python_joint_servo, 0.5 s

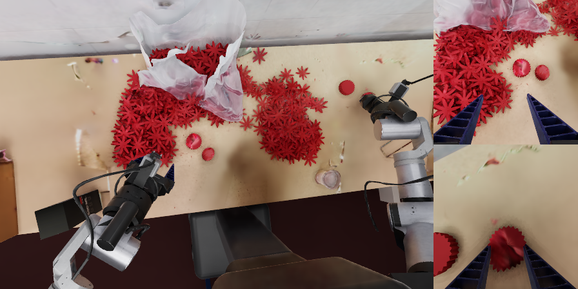R joints -25 -43 7 -57 -24 43 -52, 466 -556 16, 52 -37 -77, -58 -82 0, 49. L joints 24 79 -3 -135 50 30 79, 313 260 160, 57 -38 -73, -56 -83 0, 70. Camera 318 168 892, 4 -11 -99, -10 -99 10
right.servo_j([-0.442, -0.746, 0.127, -1.000, -0.412, 0.750, -0.912])
right.gripper.move(0.049)
left.servo_j([0.423, 1.371, -0.055, -2.357, 0.877, 0.532, 1.375])
left.gripper.move(0.070)

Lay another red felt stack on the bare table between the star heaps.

right.servo_j([-0.307, -0.830, 0.116, -1.449, -0.457, 0.989, -0.893])
right.gripper.move(0.008)
